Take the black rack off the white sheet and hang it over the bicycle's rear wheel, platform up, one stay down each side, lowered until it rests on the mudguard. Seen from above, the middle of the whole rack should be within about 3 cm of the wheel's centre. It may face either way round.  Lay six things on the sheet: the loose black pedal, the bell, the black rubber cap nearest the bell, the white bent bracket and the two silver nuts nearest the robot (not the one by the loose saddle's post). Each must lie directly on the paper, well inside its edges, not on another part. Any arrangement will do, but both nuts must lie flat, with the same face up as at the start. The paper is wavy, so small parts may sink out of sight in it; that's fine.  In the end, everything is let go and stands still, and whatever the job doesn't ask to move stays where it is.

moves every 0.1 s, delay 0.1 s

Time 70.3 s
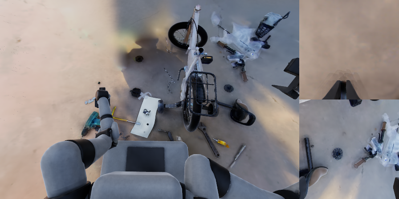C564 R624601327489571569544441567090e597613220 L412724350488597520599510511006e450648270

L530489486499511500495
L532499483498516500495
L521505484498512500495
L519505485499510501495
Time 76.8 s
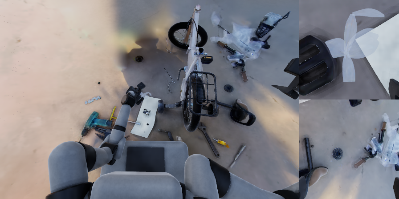C564 R624601327489571569544441567090e597613220 L474717366529586543570512429089e452655260

L497500521503497496500
L497503517502498498500
L495504515
L497502513502499499500
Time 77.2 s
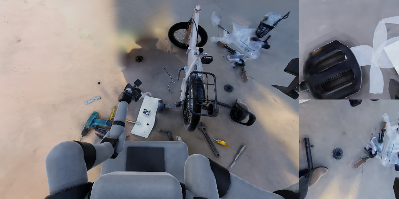C564 R624601327489571569544441567090e597613220 L470719373530583547573511433089e453652266

L498500512
L499500509
L499500507
L499499508501499499500
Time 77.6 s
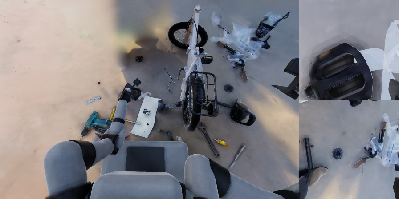C564 R624601327489571569544441567090e597613220 L470721376530583548574512433089e454649269

L499499508
L499499507
L500499507
L500498506
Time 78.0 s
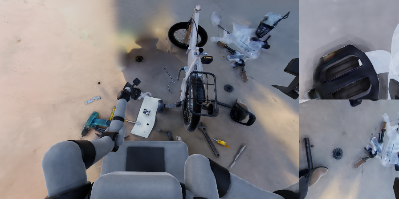C564 R624601327489571569544441567090e597613220 L469722378530582548574511434089e454647271

L501497504
L501497503
L501498502
L501498502
L501498502
L501498502
L501498502
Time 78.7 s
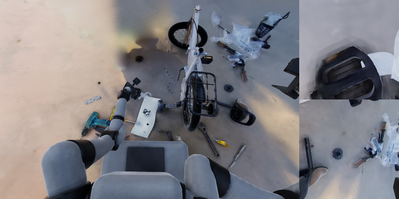C564 R624601327489571569544441567090e597613220 L469721378530582548574512434089e454647272

hold
hold
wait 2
L499506499500501499500
L498511499
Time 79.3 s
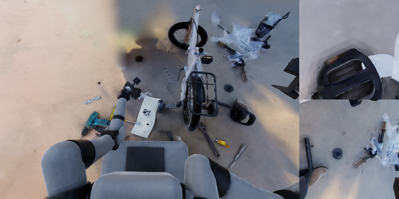C564 R624601327489571569544441567090e597613220 L469721379531581549574511434089e454646273

L498513498500502500500
L500506499
L501503501
L500504502
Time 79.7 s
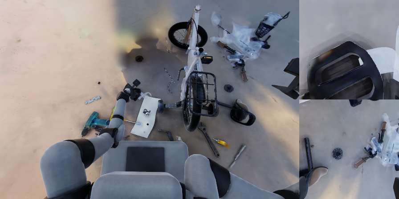C564 R624601327489571569544441567090e597613220 L468725378532581548573511432089e453644275

L500505501
L500504500
L500503501
L500504501
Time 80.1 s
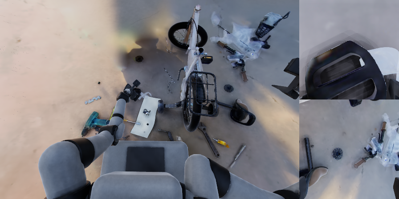C564 R624601327489571569544441567090e597613220 L468728378533581548573511433089e454642278

L500504501
L500501501500501501460
L500499502500501501460
L500499501500500501460
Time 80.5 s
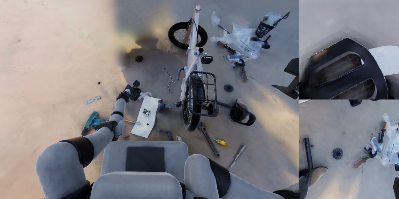C564 R624601327489571569544441567089e597613220 L468729378532581548573511433080e454639281

L501499501500500501460
L500499501500501500460
hold
Le499502498
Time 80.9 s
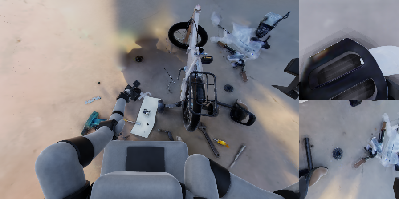C564 R624601327489571569544441567090e597613220 L468729378532582548573511433080e454638281

Le500504497
L502499500
L501502498
L499503497
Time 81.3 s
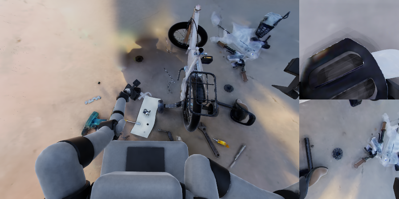C564 R624601327489571569544441567090e597613220 L468729378532581548573511432080e455638281

hold
L498499501
L501501499
hold
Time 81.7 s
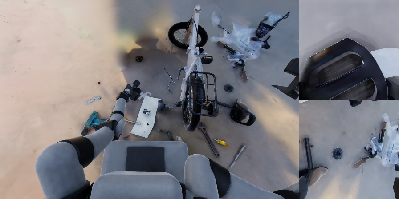C564 R624601327489571569544441567090e597613220 L468729378533581548573511432080e455640279

L500494499
L500487500
L506479495
L510479487
L521487479500502500490
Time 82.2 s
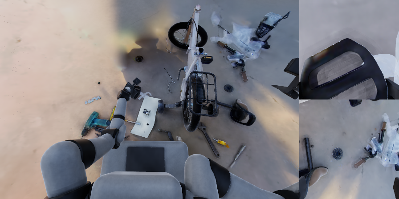C564 R624601327489571569544441567090e597613220 L470720378532581549573512432080e455648271

L526497474500506500490
L526502474499507500490e495514477
L521503474499505500490
L523501476499504500490
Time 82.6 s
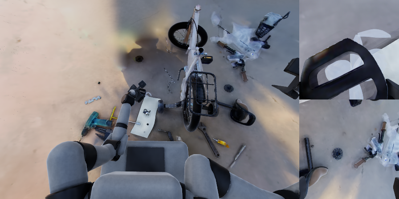C564 R624601327489571569544441567090e597613220 L481719368536582546567512426080e455654261

L525501478500504500490
L527503476500506500490
L524503478500506500490
L520505480499506500490
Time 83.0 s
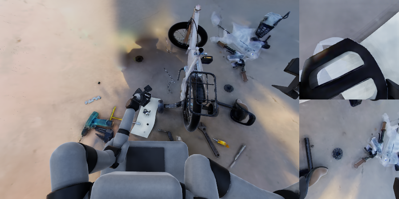C564 R624601327489571569544441567089e597613220 L492718360540581543561512422080e455657255

L514504486500504500490
L508507492
L505510495
L506511496
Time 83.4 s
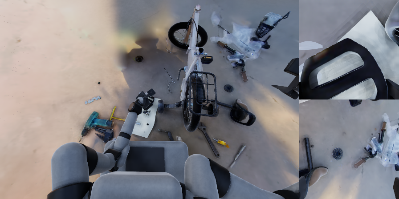C564 R624601327489571569544441567089e597613220 L495721355541581541558511419080e456659252

L506510496
L505506498
L504504500
L503504500
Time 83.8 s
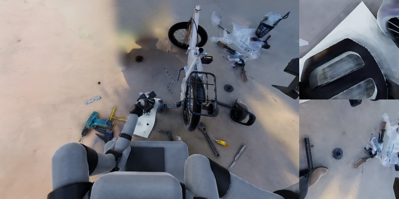C564 R624601327489571569544441567089e597613220 L497725353541582541558511419080e456659251

L503503500
L503503500
L503504500
L503503500
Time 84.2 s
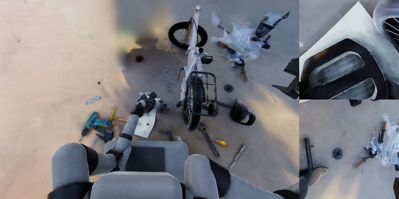C564 R624601327489571569544441567089e597613220 L498727353541582540558511419080e457659251

L501501500500499500514
L500499501500499500511
L500499502501500500510e497499502
hold
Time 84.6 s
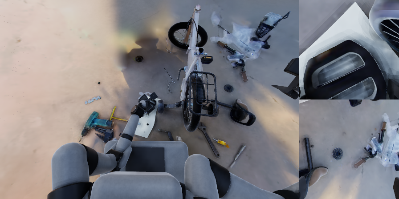C564 R624601327489571569544441567089e597613220 L499727353542581541558511419089e457659252

hold
hold
hold
hold
hold
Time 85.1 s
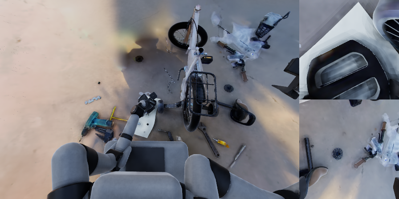C564 R624601327489571569544441567089e597613220 L498727353541581541558511419089e457659252

hold
hold
L500494500
L500487500
L499475499
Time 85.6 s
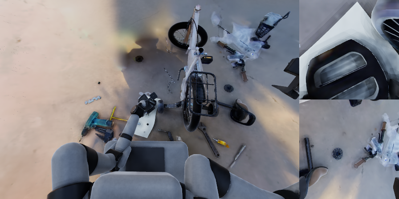C564 R624601327489571569544441567089e597613220 L498725353541581542558512419089e456659251

L499468497
L492463490
L484461484
L478462478
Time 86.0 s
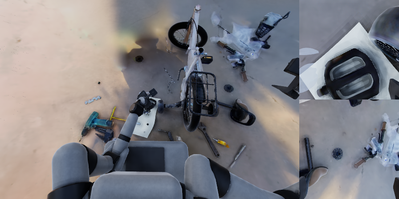C564 R624601327489571569544441567089e597613220 L497711352542581542558512419089e452659248

L476465476
L476466474e466498486
L476466475e464496489
L486480484
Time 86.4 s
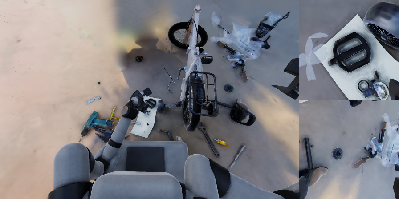C564 R624601327489571569544441567089e597613220 L487694342541581542558512420089e441660242

L495493495
L501502498
L501501498
L501500498
L501500499
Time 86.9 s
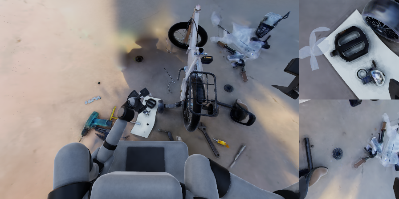C564 R624601327489571569544441567089e597613220 L485692341541581542558512420089e436659241

hold
hold
hold
hold
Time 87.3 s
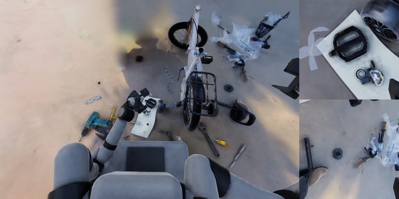C564 R624601327489571569544441567089e597613220 L486692341541581542558512419089e436659241

hold
hold
hold
hold
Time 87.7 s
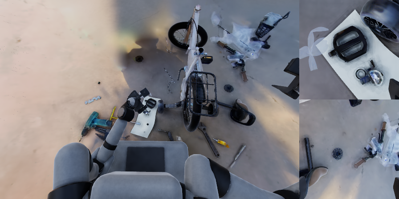C564 R624601327489571569544441567089e597613220 L486692341541581541558512419089e436659241

hold
hold
hold
hold
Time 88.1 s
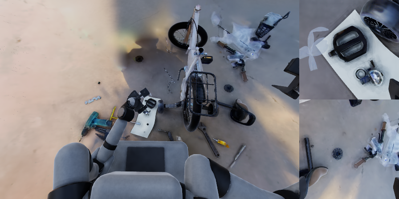C564 R624601327489571569544441567089e597613220 L486692341541581541558512419089e436659241

done
